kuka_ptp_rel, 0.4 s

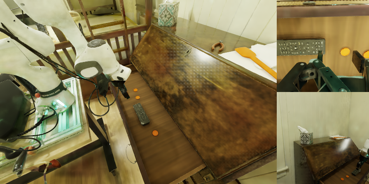R joints -67 12 33 -162 -23 183 -6, 363 -158 36, 20 1 -98, 9 100 3, 56. Camera 261 -635 536, 25 65 -72, 89 -44 -9

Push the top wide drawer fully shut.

PTP_REL {A1 -13.72, A2 0.33, A3 6.65, A4 0.02, A5 0.24, A6 -2.58, A7 -7.55}
GRIP(56.3)
